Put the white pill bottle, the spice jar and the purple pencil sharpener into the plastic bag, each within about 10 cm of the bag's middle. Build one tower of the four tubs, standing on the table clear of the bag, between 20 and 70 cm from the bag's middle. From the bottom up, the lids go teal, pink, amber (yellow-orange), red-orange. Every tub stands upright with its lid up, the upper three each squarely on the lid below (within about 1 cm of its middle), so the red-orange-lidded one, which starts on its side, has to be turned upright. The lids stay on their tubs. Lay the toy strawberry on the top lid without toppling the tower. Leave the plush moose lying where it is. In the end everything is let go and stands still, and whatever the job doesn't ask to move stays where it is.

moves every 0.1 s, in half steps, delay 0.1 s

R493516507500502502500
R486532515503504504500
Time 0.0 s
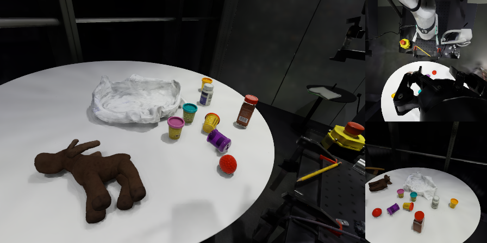C535 R571503317530595494450510414083e659413276

R469566530506510509500
R455594545506516513500
R444626559509522515500
R437644569509526515500
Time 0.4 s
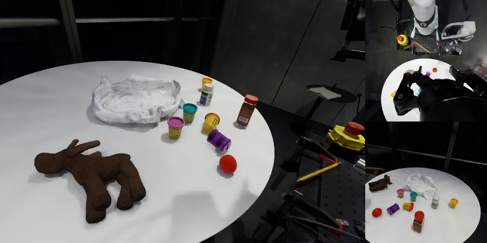C535 R566513322524597495446509417083e653411279

R432656572509526517500
R428662574509528517500
R428664574509524515500
R428664574506522511500
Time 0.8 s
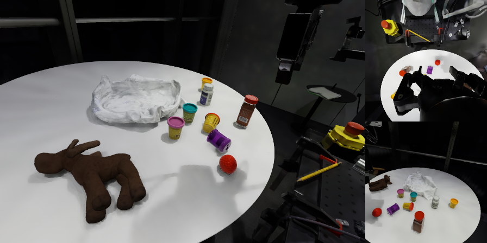C535 R557532330515599496436507423083e640408286

R426664573506520511500
R424666571505522513500
R429652564505522513500
R433638555503524516500
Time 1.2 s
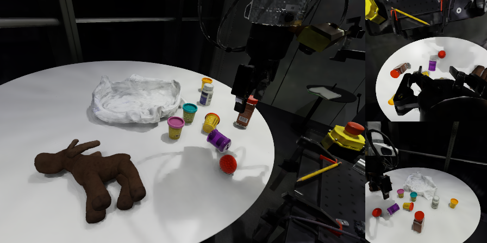C535 R549555340507600499428504430083e620408301

R447606542502520512500
R461580532502514510500
R472546524501510508500
R479520518503506506500
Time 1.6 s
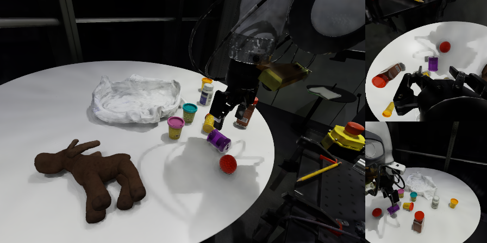C535 R543572345502600498422500437083e605414316

R484504513503504504500
R486496513
R488496512
R490496510
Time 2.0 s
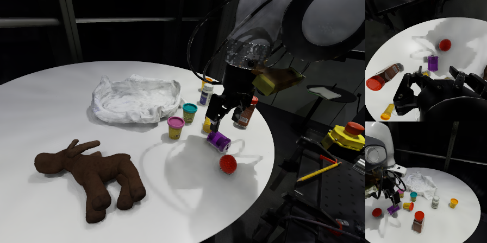C535 R542573346501600498422500438083e603416318

R494498509
R497500507
hold
hold
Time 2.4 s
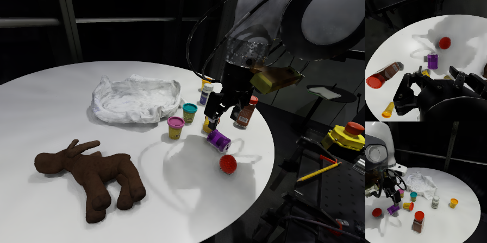C535 R541573347500600499421500438083e603416318

hold
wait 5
R500512500500496500500
R502526500500494500500
R502548500500492500500
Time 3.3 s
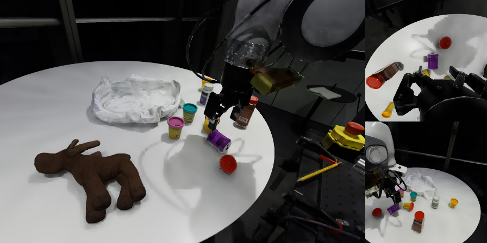C535 R541574347500600500422500437083e601417319

R502566500500492500500
R500570498
R495568497
R493556497
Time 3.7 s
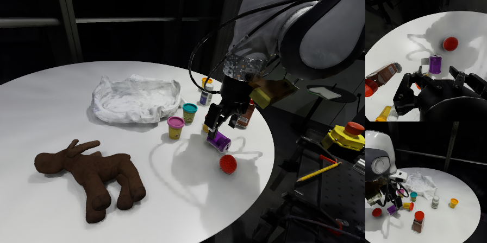C535 R543581347500600500424500435083e597420322

R492544499
R492528501
R492514501
R494504501
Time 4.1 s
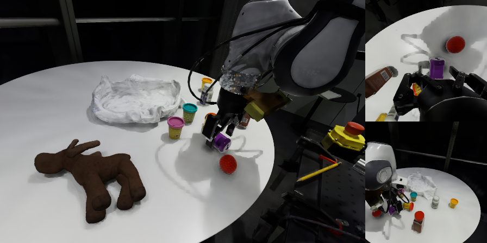C535 R543588347500600499424500435083e592425326

R494498501
R496498499
R498498498
R500498498500500500460
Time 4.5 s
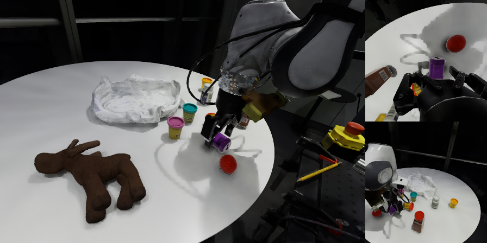C535 R542588347500600500424500435083e591425326

R500498500500500500460
R500498500500500500460
R500498500500500500460
R502498500500500500460
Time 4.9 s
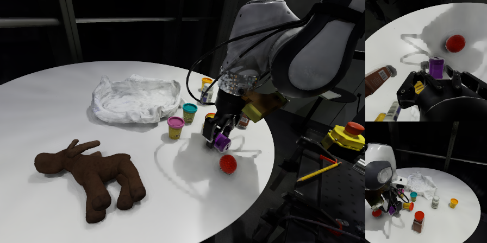C535 R542588347500600500424500435058e591425325

R502498500500500500460
R502498500500500500460
R502498500500500500460
R502498500500500500460
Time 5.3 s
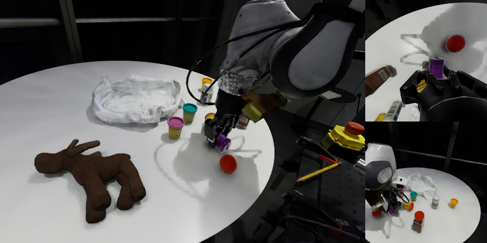C535 R542588347500600500424500435043e591425325

R502498500500500500460
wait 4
R502482500
R500464500
R496428503
R497394505
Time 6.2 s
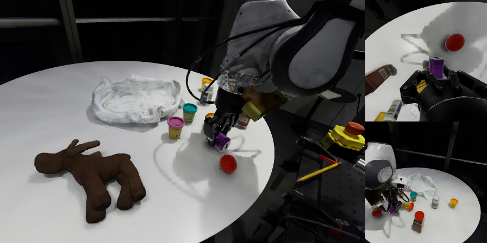C535 R540586347499600500424500435043e593423324

R481364518
R467344531
R437362552
R409386570
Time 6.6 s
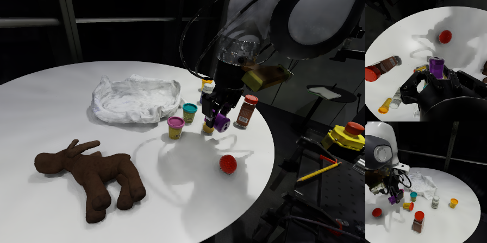C535 R535567352499600502423500436043e601417319

R385434584
R369474592493498497490
R357516598491498498490
R350546603491498496490
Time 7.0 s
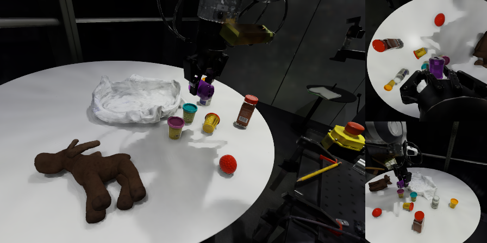C535 R519555364498600504423501436043e601418320

R351574605491498496490
R351592607493496495490
R354604602495496495490
R357610598495494495490
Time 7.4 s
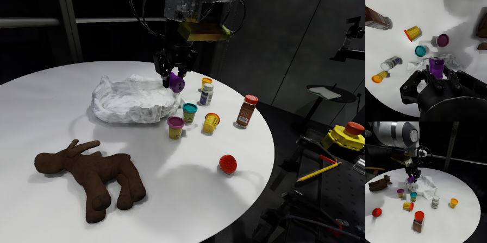C535 R500563379498600502422499437043e588431331

R377610584497494494490
R397606570497494494490
R431602547497496496490
R458594528497496496490
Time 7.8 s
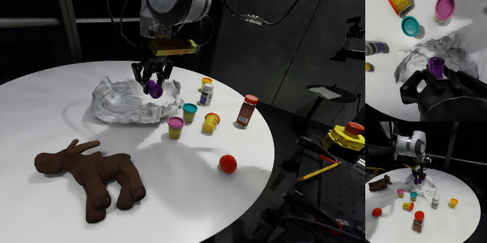C535 R485576389499600501422499437043e577448338

R478576514497494496490
R487560508497494496490
R489536508500494498490
R491522506
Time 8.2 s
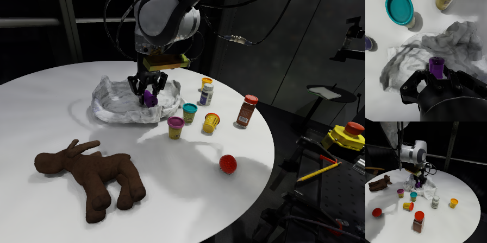C535 R484586390500600500422500437043e573457341

R493512505
R493510505
R495510505
R494510503
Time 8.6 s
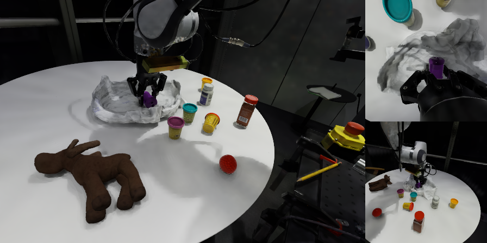C535 R483586390499600500422500437043e572458341

R496510503
R498510500
R500506500
hold
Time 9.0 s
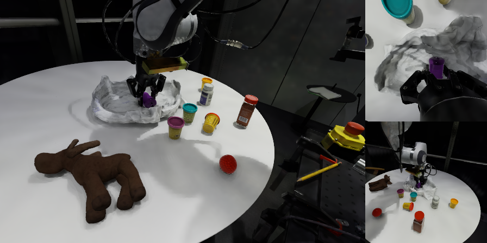C535 R483588391499600500423500436043e572460341

hold
hold
hold
hold
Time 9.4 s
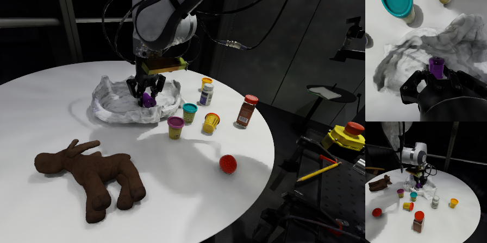C535 R483588391500600500424500435043e572460341

hold
R502498500500500500540
R500498500500500500540
R500498500500500500540
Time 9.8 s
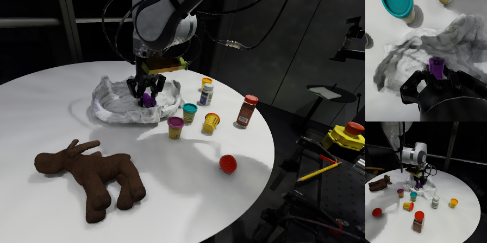C535 R483588391500600500424500435049e572460341

R502498500500500500533
R502498498500500500525
R502498498498500500517
R502498498498500500509
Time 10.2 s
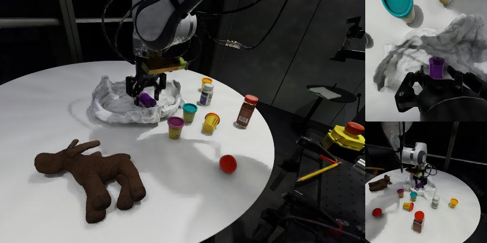C535 R483587391500600500424500435082e572460341

hold
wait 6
R500482498
R502466498
R513432502
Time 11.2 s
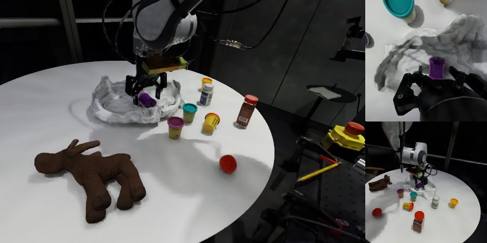C535 R483587391500600500424500435083e572459341

R525406505
R563392513500506500500
R599386520498512498500
R637406525498516498500
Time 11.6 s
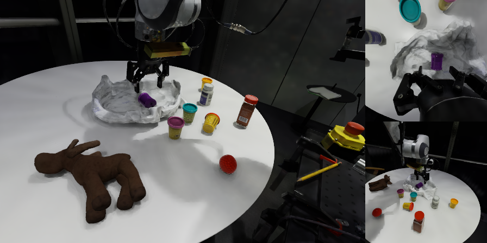C535 R486573395500600501422500437083e577450341

R662426531498518498500
R679452532498516500500
R681468533500516500500
R675482533501514504500
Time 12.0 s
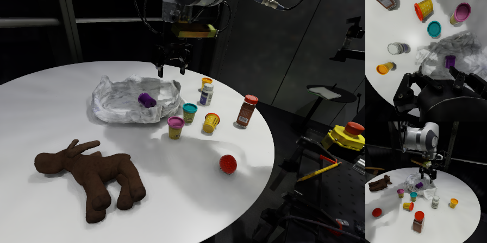C535 R509563403502600499418501443083e588437340

R667488532503514504500
R644496528503514506500
R622502524503516506500
R582512513503512506500
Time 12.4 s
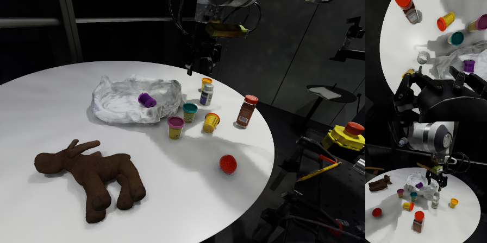C535 R533562410502600498414501450083e597430340

R550518505505510505500
R520516498505506505500
R503510495505504505500
R497504496505502505500
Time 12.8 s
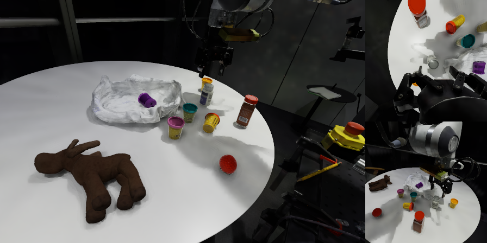C535 R540564410502600498412501452083e600428340

R494500501505502505500
R494500501505502505500
R494498501505502505500
hold
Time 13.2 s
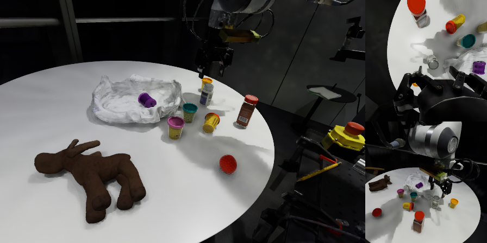C535 R539565410501600499412500452083e600428340

hold
hold
hold
hold
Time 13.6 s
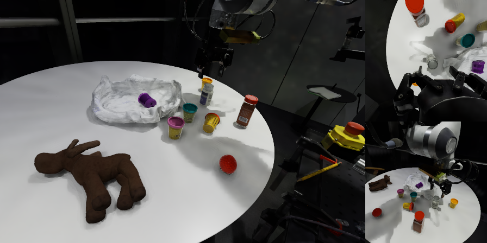C535 R539564410500600500412500453083e601428339

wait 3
R500516502
R503530504
R503554506
R501576508
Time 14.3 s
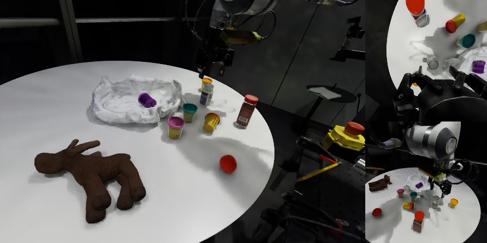C535 R540565410500600500412500453083e600428339

R499586508
R498586509
R494572509
R492558512
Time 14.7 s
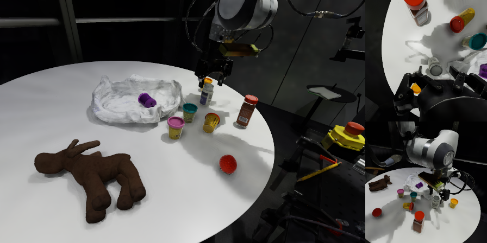C535 R541576409500600500411500454083e598432343

R488538514
R486524515
R487516517
R488512514
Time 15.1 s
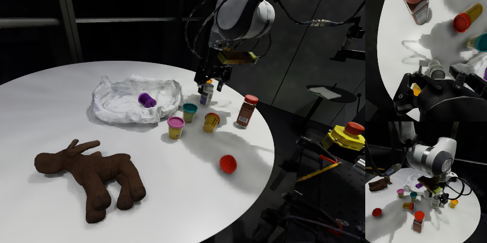C535 R541579409500600500411500454083e597434344

R488512514
R490514514
R492514512500498498460
R496512509500498498460
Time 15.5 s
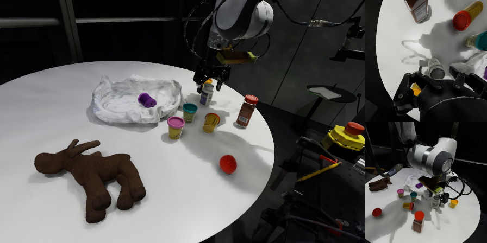C535 R540580410499600500411499453080e596435345

R499508506500498498460
R500502502500500498460
R502498500500500498460
R504494497500500498460
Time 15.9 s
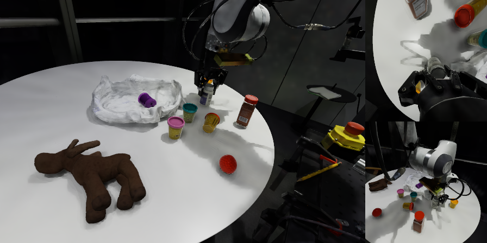C535 R539581411500600500412500453046e595437346

R506494497500500498460
R505496495500500498460
R503494495500500498460
R503494495
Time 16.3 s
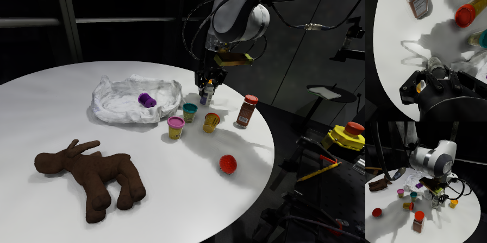C535 R539581411500600500412500452046e595437346

R503496495
R504496497
R504496497
R499480496500504500490
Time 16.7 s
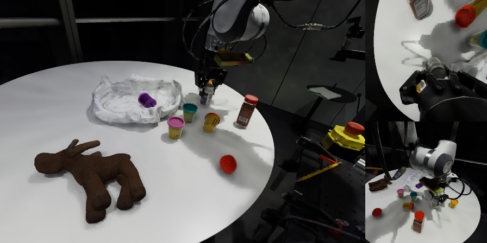C535 R540581411501600500412500452045e595436346

R493464495500506500490
R475436484500516502490
R457412475500526502490
R430388462500532502490
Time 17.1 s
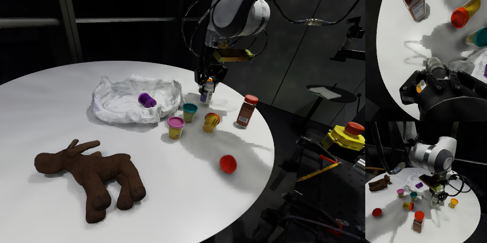C535 R537575410501600500409501458045e596434343

R412374451500536502490
R394370444498536502490
R385372442498538502490
R377390439497542505490
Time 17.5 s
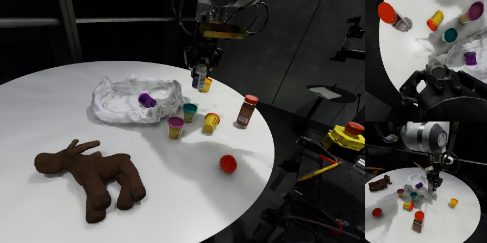C535 R524556403502600501404502474045e595428334

R369406439497548505490
R358440435497552505490
R347468433497554505490
R341512432496554503490
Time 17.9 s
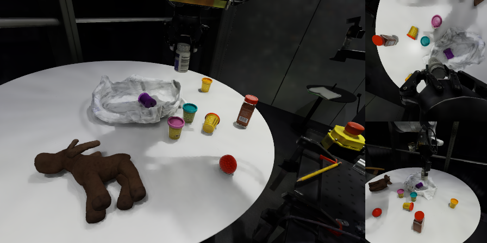C535 R505542392501600502400501497045e591427328

R338552437494552503490
R345590445494550503490
R353612452494546503490
R380620467494538503490
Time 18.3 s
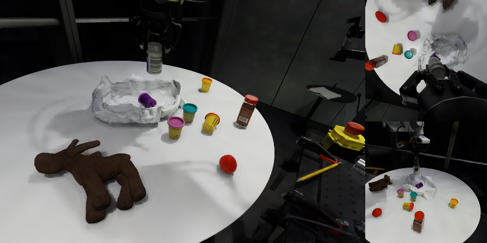C535 R487546382501600502402501519045e582433326

R402618477494530503490
R433616492495518505490
R453612501495512505490
R467612506497506507490
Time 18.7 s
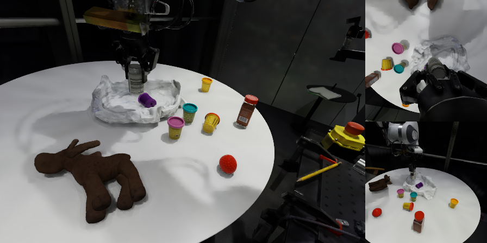C535 R476563377504600501405503532045e571446327

R473610507498504509490
R474594505498504509490
R476578502498504509490
R474552501498504509490
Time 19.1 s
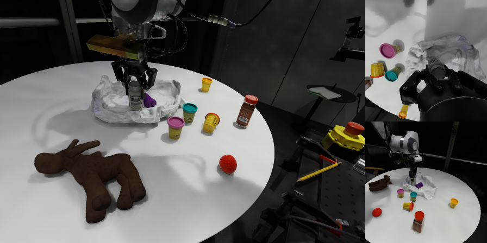C535 R476576378504600501406504533045e567453329

R474532501498502509490
R474520501498502509490
R476514500498502509490
R478516502498502509490
